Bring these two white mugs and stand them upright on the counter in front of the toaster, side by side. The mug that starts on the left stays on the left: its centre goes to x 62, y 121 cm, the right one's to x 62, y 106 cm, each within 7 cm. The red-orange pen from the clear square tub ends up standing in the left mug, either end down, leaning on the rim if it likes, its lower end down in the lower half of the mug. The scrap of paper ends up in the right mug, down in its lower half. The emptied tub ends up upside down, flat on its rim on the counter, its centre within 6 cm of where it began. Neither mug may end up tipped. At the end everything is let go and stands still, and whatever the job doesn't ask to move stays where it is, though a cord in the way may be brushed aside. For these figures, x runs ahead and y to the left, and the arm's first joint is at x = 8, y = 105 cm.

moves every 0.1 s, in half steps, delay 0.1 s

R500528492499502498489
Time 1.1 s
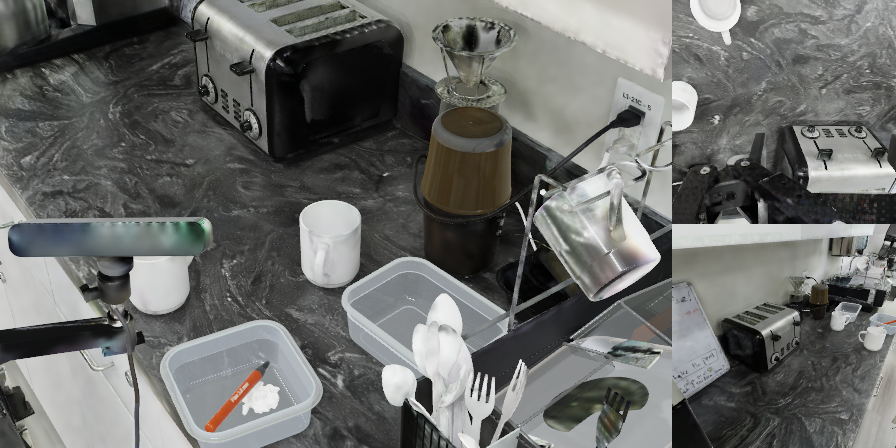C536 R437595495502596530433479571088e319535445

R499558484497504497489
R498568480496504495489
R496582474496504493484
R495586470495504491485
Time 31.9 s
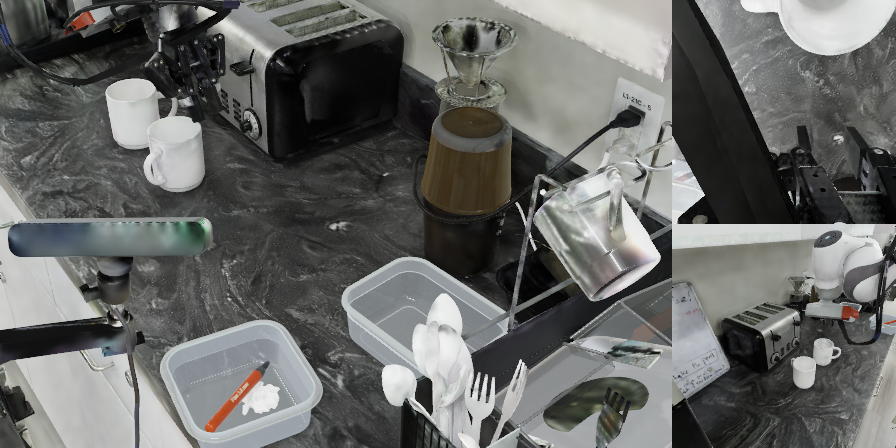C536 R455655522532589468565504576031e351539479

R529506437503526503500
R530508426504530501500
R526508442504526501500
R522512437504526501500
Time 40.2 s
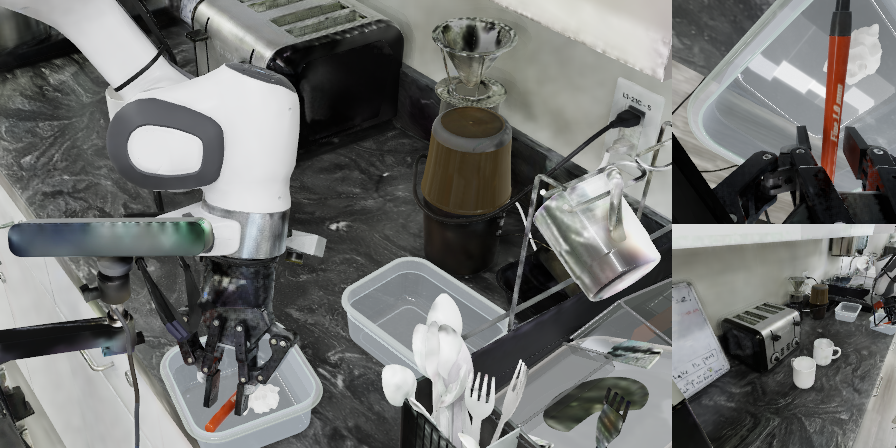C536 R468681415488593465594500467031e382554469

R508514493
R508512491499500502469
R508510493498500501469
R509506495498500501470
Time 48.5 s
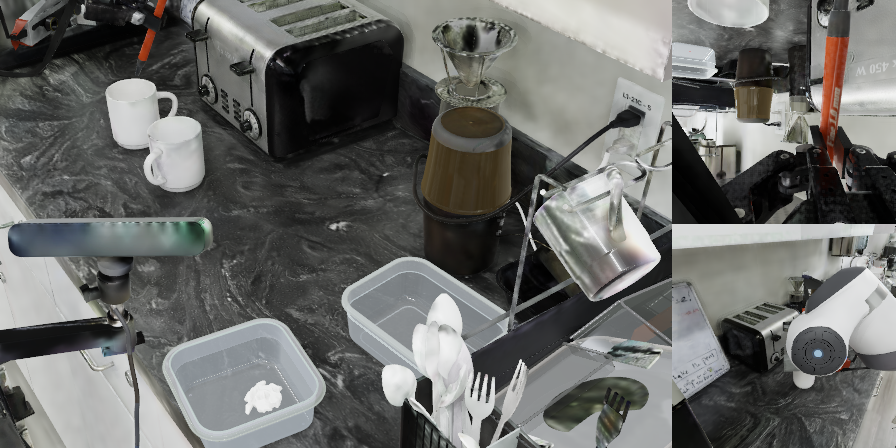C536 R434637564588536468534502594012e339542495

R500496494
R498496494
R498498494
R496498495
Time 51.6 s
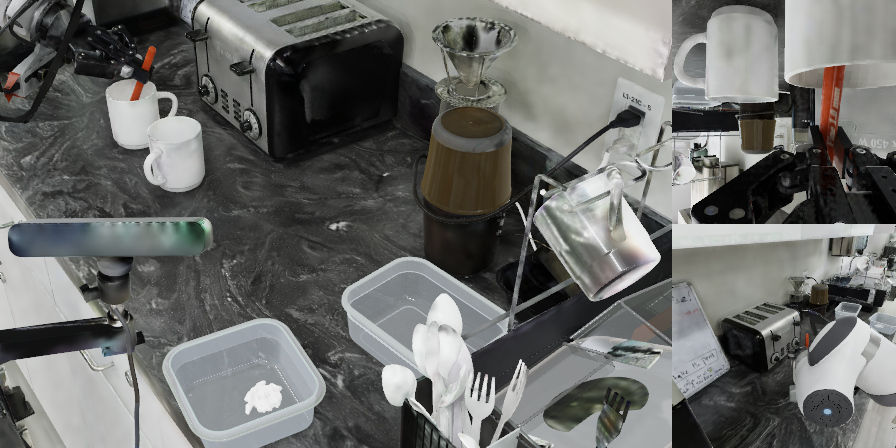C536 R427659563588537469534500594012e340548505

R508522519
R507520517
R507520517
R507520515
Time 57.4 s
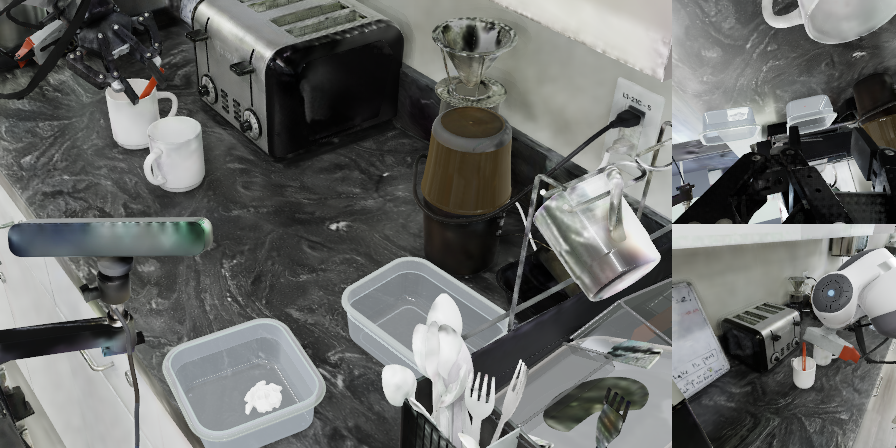C536 R436646523559560445578477559042e342537479

R525500417526536504505
R525500417526536504505
R523502420526536504505
R525502419526536504500
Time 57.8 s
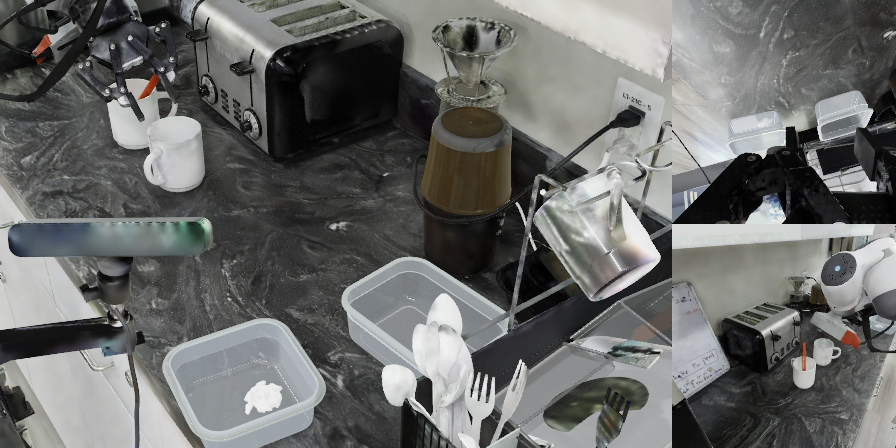C536 R441646510549567444586474544047e342536473

R527502416526536504500
R528502420525536505500
R527502418525536507500
R530502420525536507500
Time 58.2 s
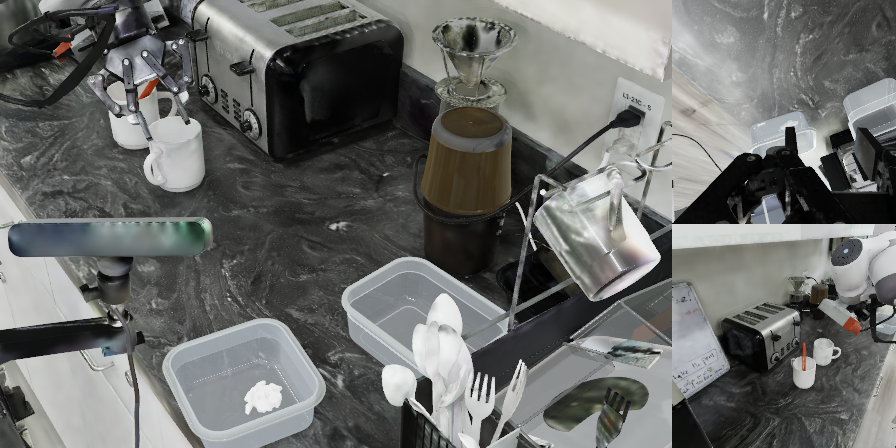C536 R446647497538574445592472526047e343535467

R530502422523532508500
R535504422523532508505
R537508422523532508505
R540508425523532508505
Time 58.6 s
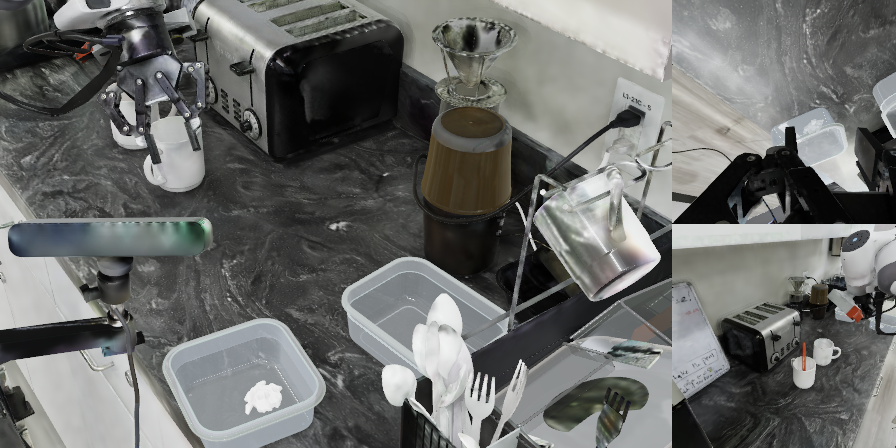C536 R450648484528581449596473509052e343535464

R544512426523534506500
R548516425521534506500
R550520426521532506500
R554528425519532507500
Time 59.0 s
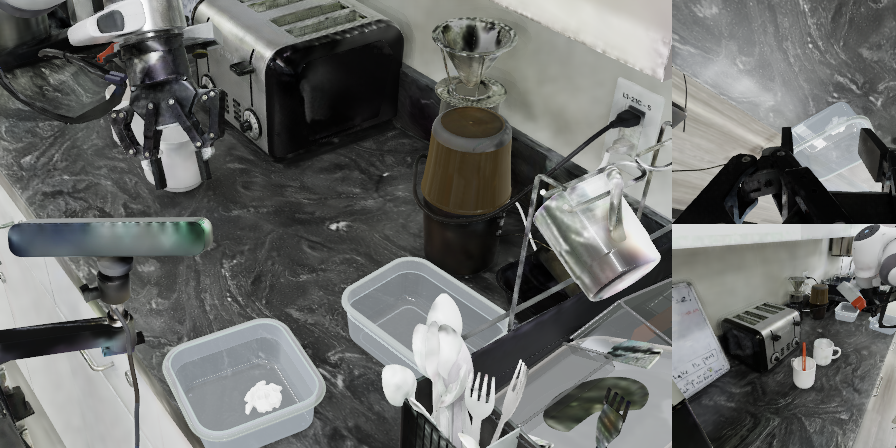C536 R453650472518588456597476491052e345535462

R561536425516532505500
R564542424514534506500
R566548423512534507500
R570552422512532507500
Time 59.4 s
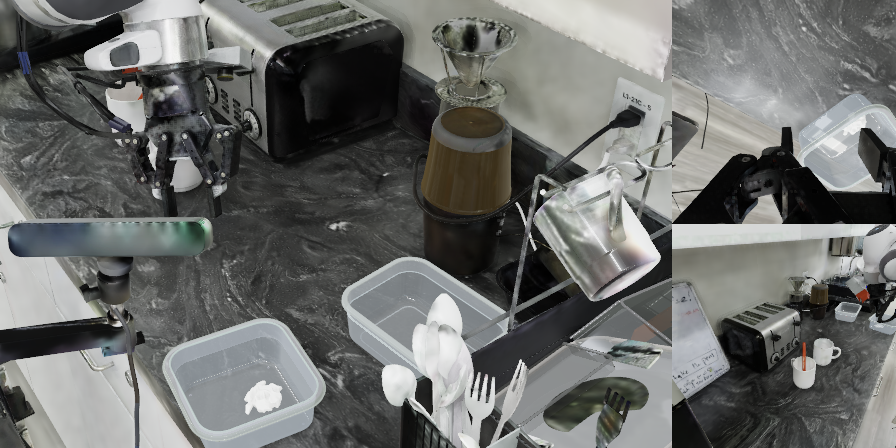C536 R457655460509593466595481474052e349536463

R572554421512532507500
R561542441506524505500
R561542439506524505500
R561542441508524506500
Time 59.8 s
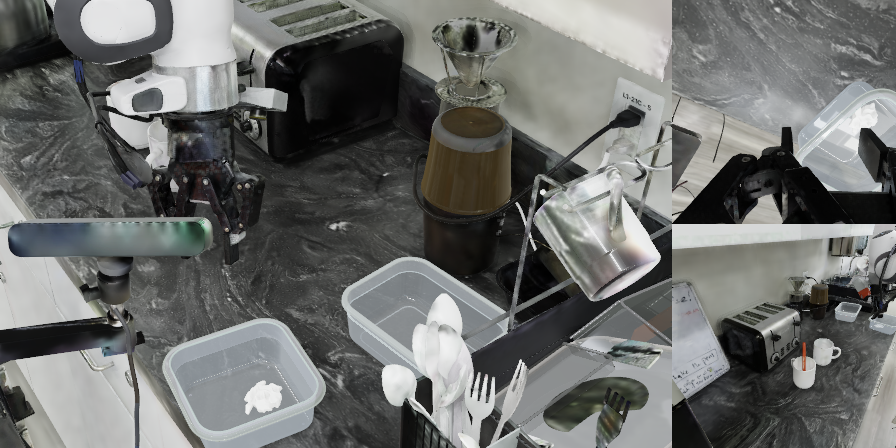C536 R463661450502596472591486460052e358539467

R563546433512526507500
R558538443507520504500
R559542440508522506500
R557542447508520506500
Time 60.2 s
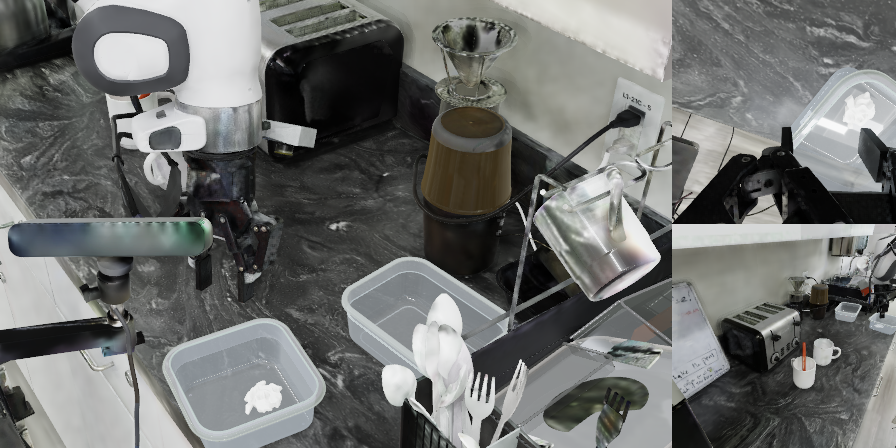C536 R467665440498598479586491450052e366543469

R556542451510520505500
R550536458506516506500
R544534466507514508500
R539530478507512508500
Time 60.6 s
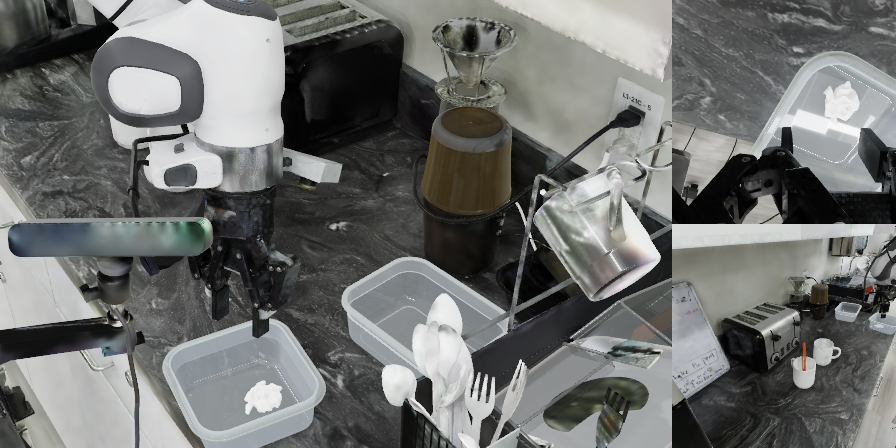C536 R472669432496599484581494442052e373547469

R537528484506510506500
R534526488504510507500
R530524489504508507500
R527522494504506507500
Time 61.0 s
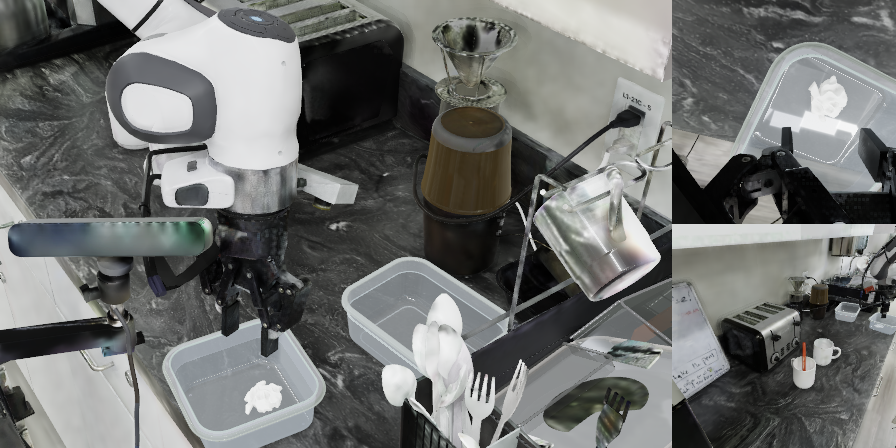C536 R474670428494599486579496439052e377550468

R528522496504506505500
R528524496504506505500
R527524494504506505500
R525524499504504507500
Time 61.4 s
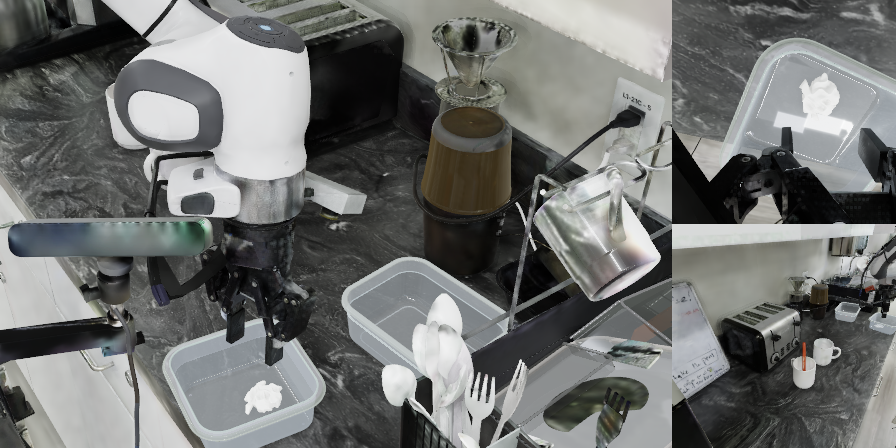C536 R476671426494599488577497437052e379551468

R521522502504502505500
R521520506504502505500
R519518509
R518518511
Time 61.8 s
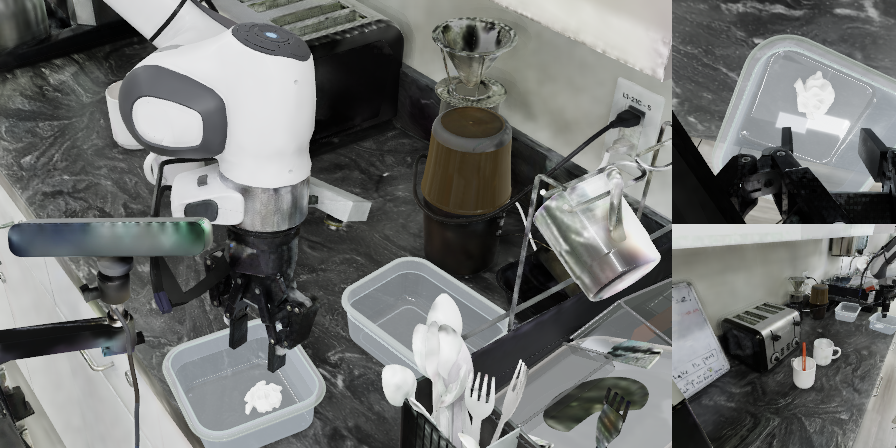C536 R476672425493599488577498436052e380552467

R518518511
R517518507
R515514502
R510508499
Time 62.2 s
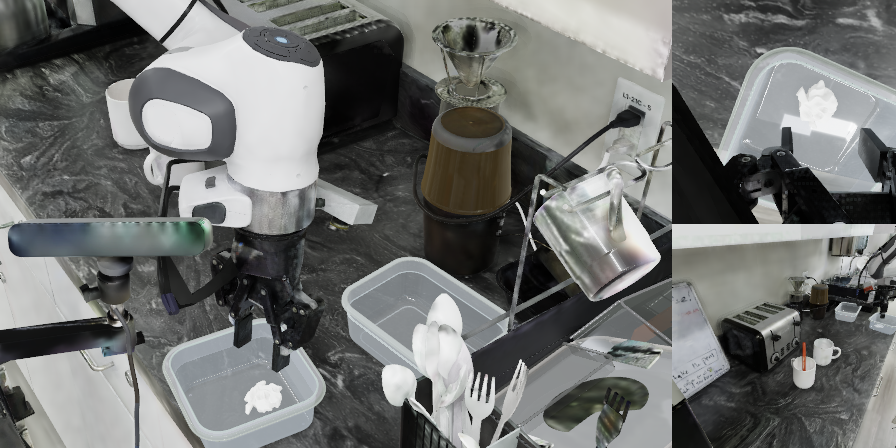C536 R478674427491599490577500436052e382554468

R505502496
R499496498
R496492499
R494492502
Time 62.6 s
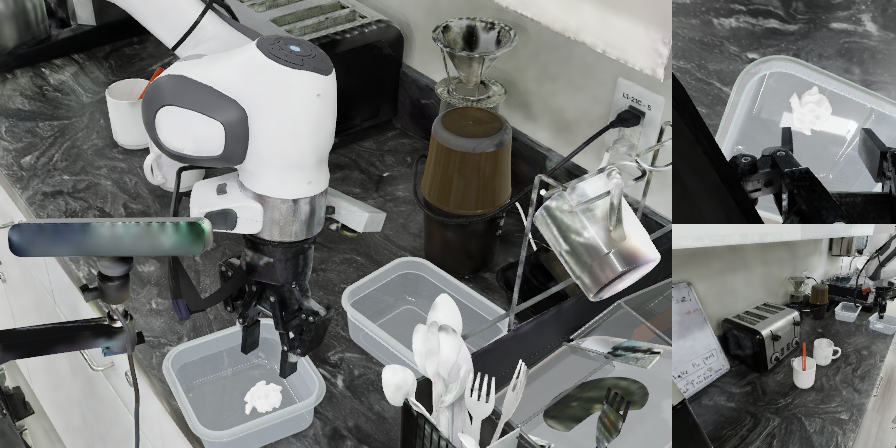C536 R479675426491599489577500436052e384556469

R495492504
R495494504
R495494504
R495494504
R493494504
R493494504
R493496504
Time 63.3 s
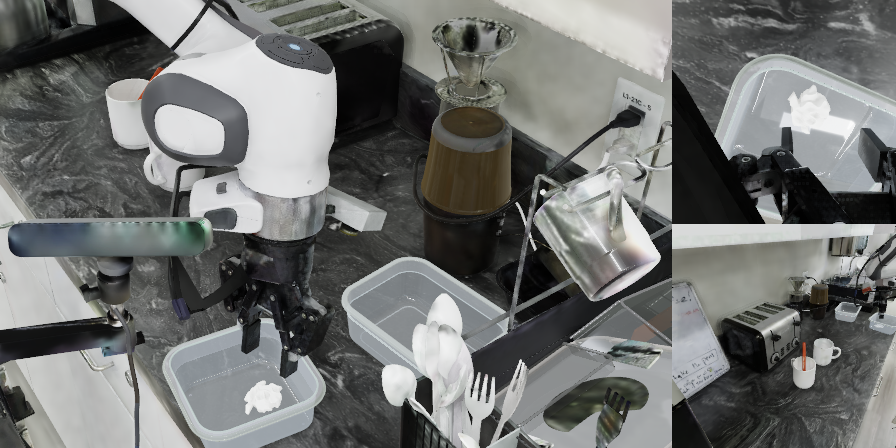C536 R479674426491599489576500436052e384556468

R492500502
R494502502
R496502501
hold
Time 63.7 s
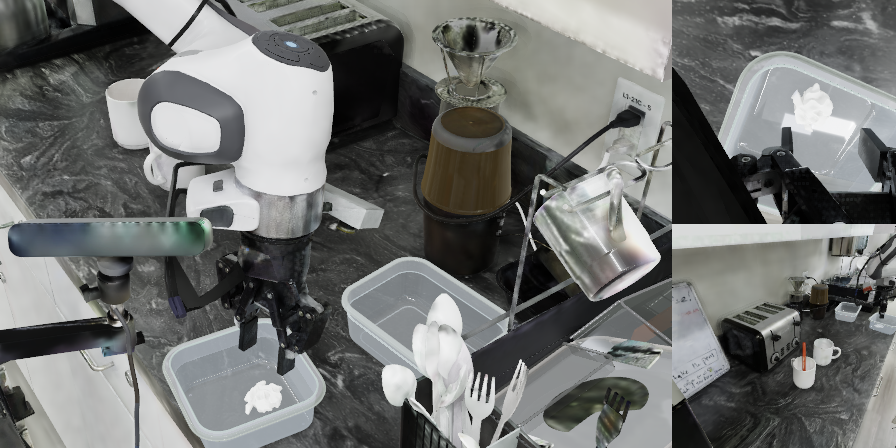C536 R478674426491599490576501435052e383555468

hold
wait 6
R501522496
R498544494
R494564495
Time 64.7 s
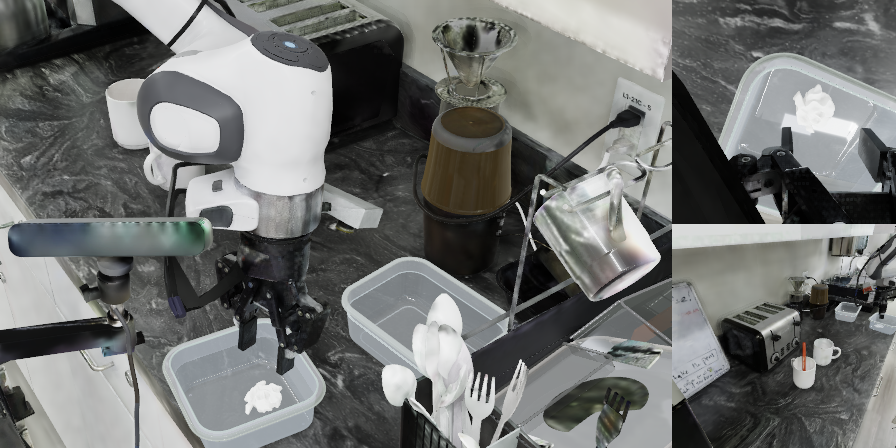C536 R478675426491599490577500436052e383555469

R496580495
R500582492
R505580488
R509568487
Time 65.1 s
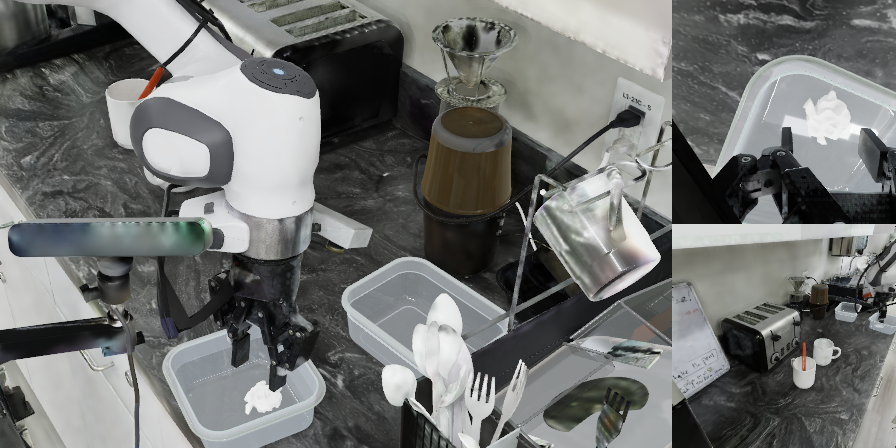C536 R476682427491599490577500436052e385556469

R511558488
R512542490
R512530492
R512522492
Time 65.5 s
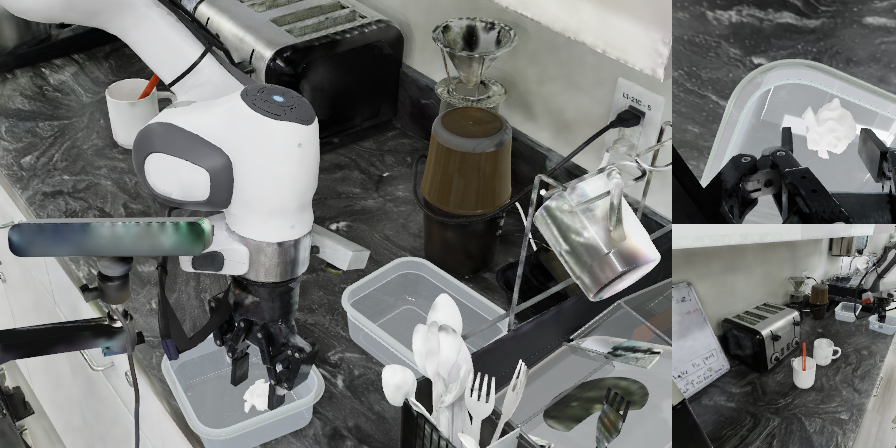C536 R475688426491599489577500436052e387559470

R513520494
R512518492500500500460
R512514492498500501460
R509508495498500501460
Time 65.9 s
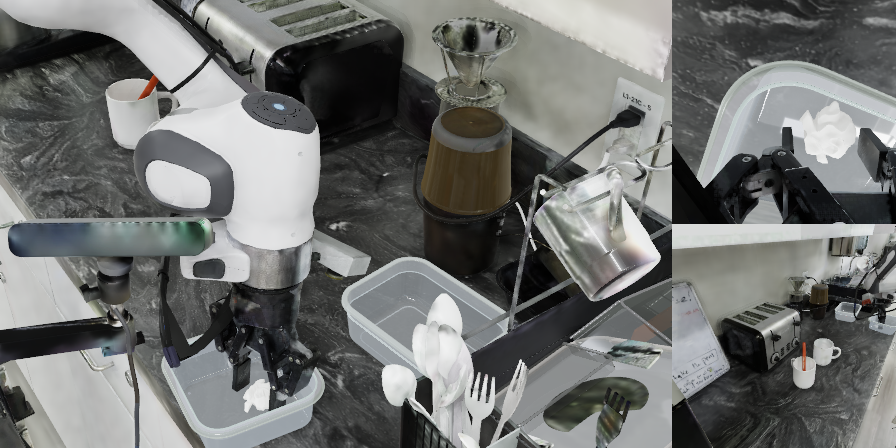C536 R476689425492599490576500435038e388560469

R502508499499500502462
R502508499499500502462
R500508500499500502462
R498508501
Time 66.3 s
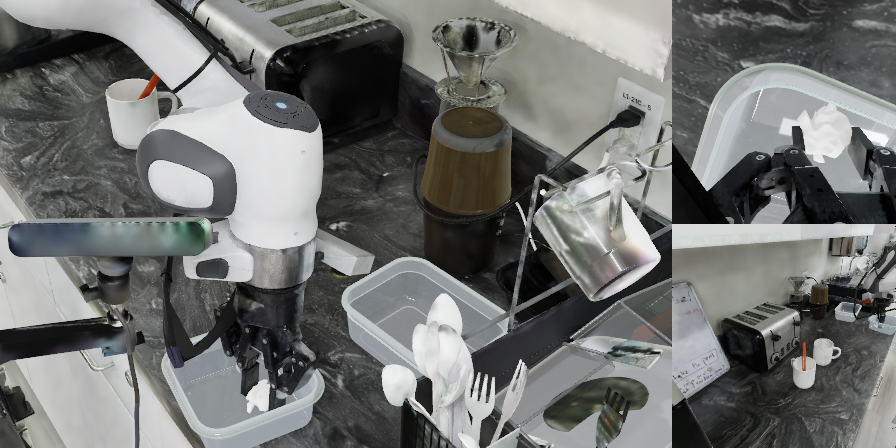C536 R477689425492599490576499436038e388560469

R498508501
R498508501
R498508501
R499478504
R502446508
R501404523499496504490
R496368535499490504490
R476370558501480504490
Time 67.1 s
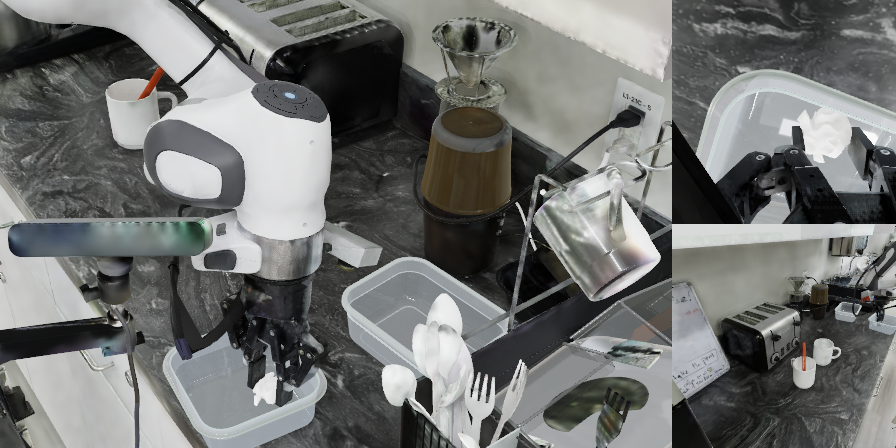C536 R480683427492599490578500437038e386558470

R456386574501470502490
R441414575501468504490
R427436577501464504490
R421448577502462506490
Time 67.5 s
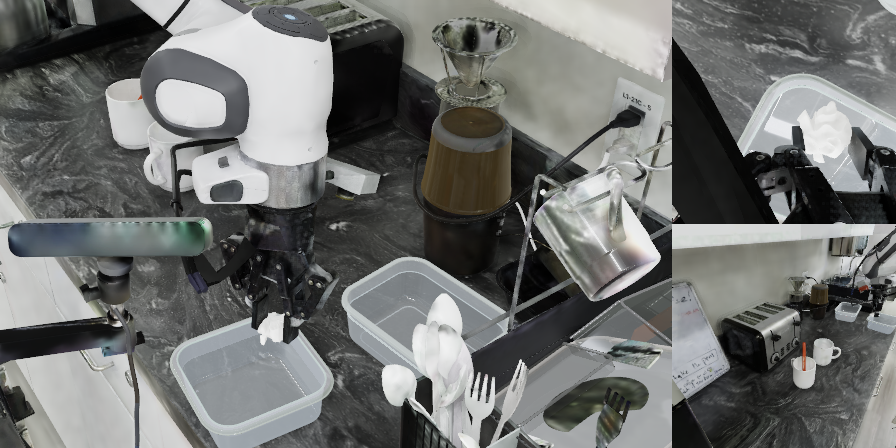C536 R479670437494599489586500449038e379552471

R426454567501464504490
R430456572503462503490
R432458577502458501490
R440464564502464501490
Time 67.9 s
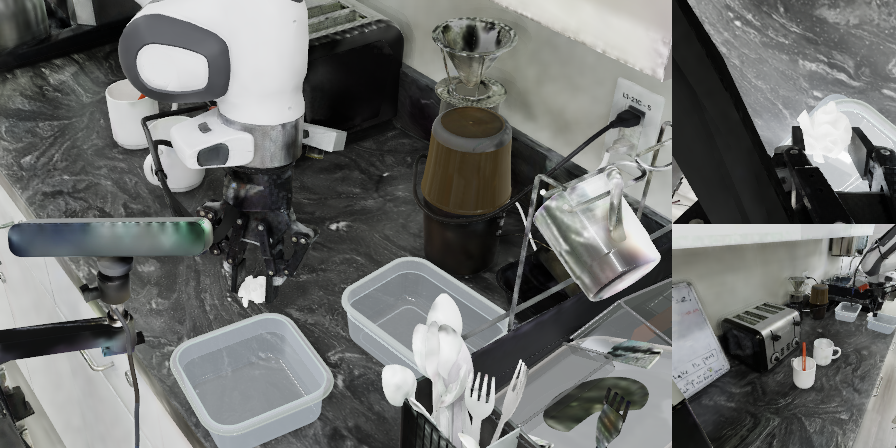C536 R473666448493599489594503466038e372547471

R440468571504460501490
R441472575504456499490
R449476558502464499490
R447476566502462499490
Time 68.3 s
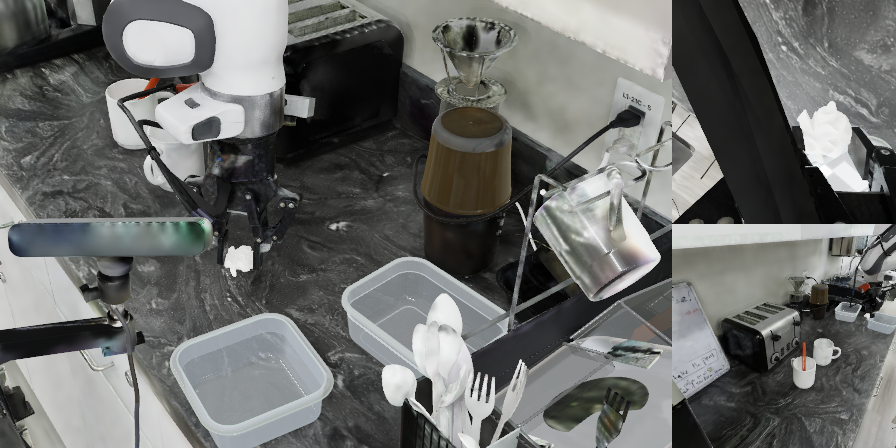C536 R468664459494599490599504484038e366544471

R447476573504458499490
R453478558501464498490
R450476563503462497490
R446476569503458497490
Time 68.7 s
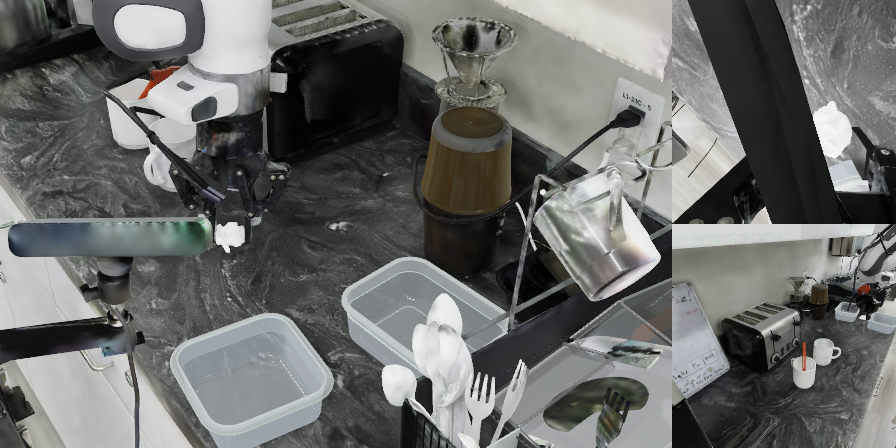C536 R465663469495599491600505502038e362542471

R452476555501464498490
R448474562501460498490
R448474568501456498490
R454476554501464498490
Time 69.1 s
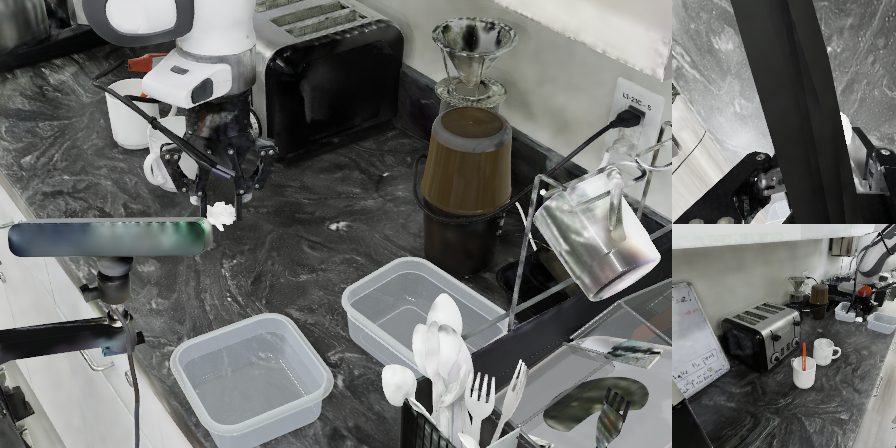C536 R461663479497600492598505521038e359540471

R452476561503462497490
R449476566504458499490
R455478551501464498490
R452476561501462498490
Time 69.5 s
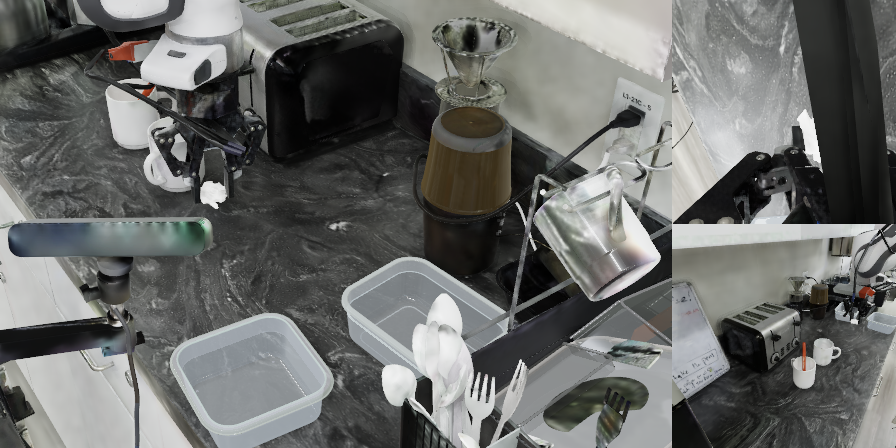C536 R458662489497600493592505538038e356539471

R449476566503458497490
R455478551501464498490
R453476556503462497490
R450476563503458497490
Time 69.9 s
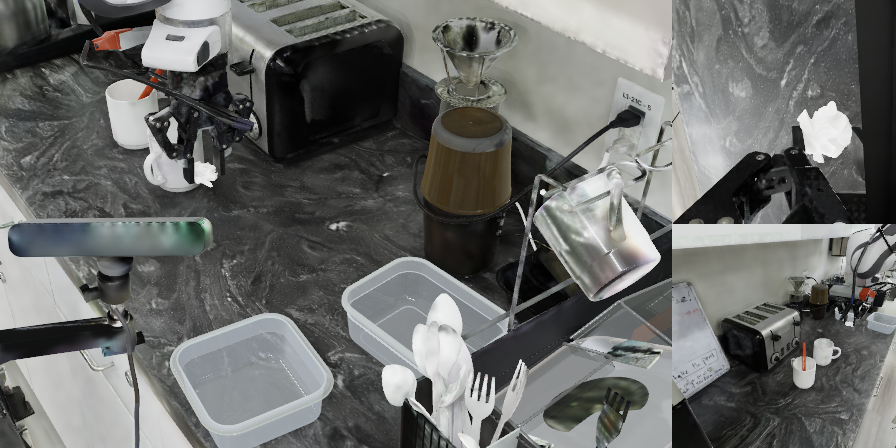C536 R454661499498600494584505554038e354539472

R456476549503464497490
R453478558503462497490
R451480565503458497490
R456482553503466497490
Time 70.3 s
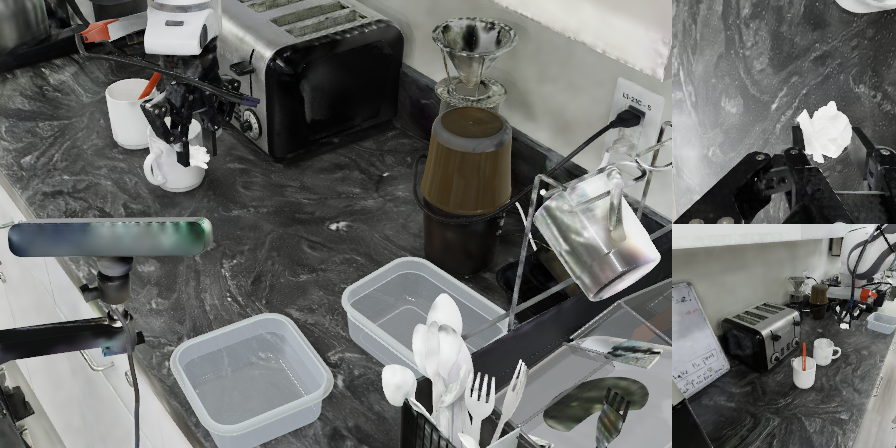C536 R450660509499600496572504569038e353538473

R454488562504464499490
R454492569504462499490
R459494559504466499490
R460502567506464498490
